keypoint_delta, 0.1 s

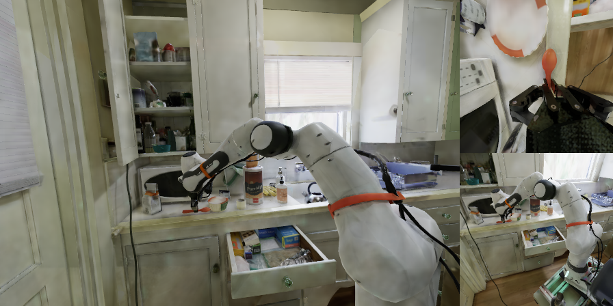R -208 397 865, -4 95 31, 6 31 -95, 16. Camera 440, 0 10 100, 100 4 0

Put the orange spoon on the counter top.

R478511535508504488505495518
